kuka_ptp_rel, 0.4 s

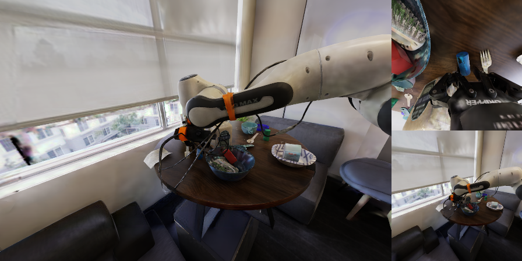R joints 21 50 -8 -53 -8 107 79, 775 175 15, 12 -19 -97, 86 50 1, 45. Camera 372 550 348, 69 -62 -38, -69 -72 -7

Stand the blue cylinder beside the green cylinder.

PTP_REL {A1 5.65, A2 -0.99, A3 -4.11, A4 -4.58, A5 -7.25, A6 2.96, A7 5.95}
GRIP(44.5)
